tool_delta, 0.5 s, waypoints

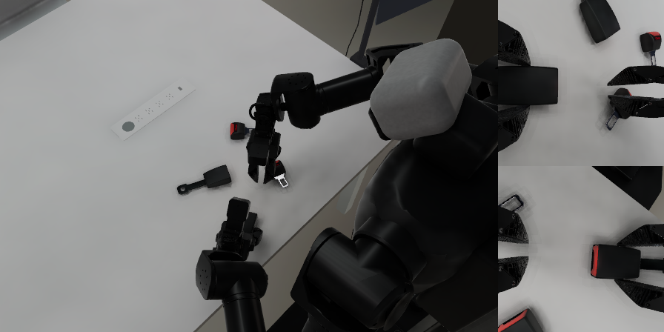R 34 1173 671, -4 97 -24, -98 0 19, 15. L -11 1195 536, 18 73 66, 96 0 -27, 49. Camera 1216, 0 85 52, 100 0 0

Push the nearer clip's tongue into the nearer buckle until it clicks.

R469487466510499460539 L494501500500498499456
